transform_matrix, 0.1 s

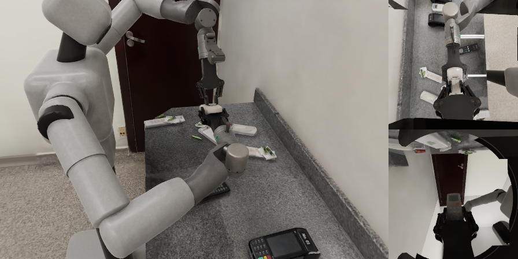R 408 -48 207, -1 100 3, -100 -1 0, 49. L 408 -54 241, 0 -48 -88, -100 0 1, 24. Camera 190 -812 666, 17 81 -56, 98 -20 1
right matrix: -0.001 -1.000 -0.008 0.408 0.030 -0.008 1.000 -0.048 -1.000 0.000 0.030 0.207; gripper: 0.049
left matrix: 0.005 -1.000 -0.004 0.408 -0.880 -0.002 -0.476 -0.054 0.476 0.006 -0.880 0.241; gripper: 0.024

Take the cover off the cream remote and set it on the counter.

right matrix: 0.000 -1.000 -0.006 0.409 0.028 -0.006 1.000 -0.048 -1.000 0.000 0.028 0.207; gripper: 0.030
left matrix: 0.001 -1.000 0.002 0.409 -0.879 -0.002 -0.476 -0.052 0.476 -0.002 -0.879 0.253; gripper: 0.016
